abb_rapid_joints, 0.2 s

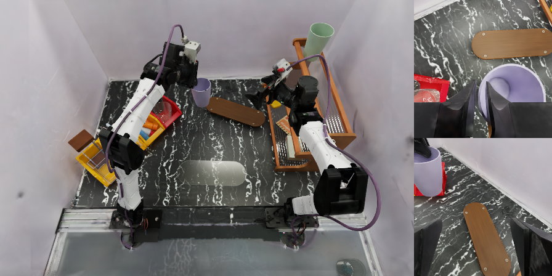R joints 4 79 61 14 -42 -6, 412 -167 309, 70 71 -6, 71 -70 7, 90. L joints -24 114 124 -48 6 -3, 470 65 284, 67 -43 -61, -47 -88 10, 8. Camera -176 2 947, 50 2 -86, 0 -100 -2
T_ROB_R: MoveAbsJ [4.2,79.0,60.8,14.2,-41.9,-6.1], vmax, fine, tool0;
T_ROB_R: g_MoveTo 89.9;
T_ROB_L: MoveAbsJ [-24.3,114.3,124.0,-47.9,6.2,-2.6], vmax, fine, tool0;
T_ROB_L: g_MoveTo 8.1;

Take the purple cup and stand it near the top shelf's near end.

T_ROB_R: MoveAbsJ [9.6,81.8,56.8,21.1,-45.5,-4.7], vmax, fine, tool0;
T_ROB_R: g_MoveTo 90.2;
T_ROB_L: MoveAbsJ [-30.6,114.2,125.2,-46.9,2.0,-5.6], vmax, fine, tool0;
T_ROB_L: g_MoveTo 0.0;
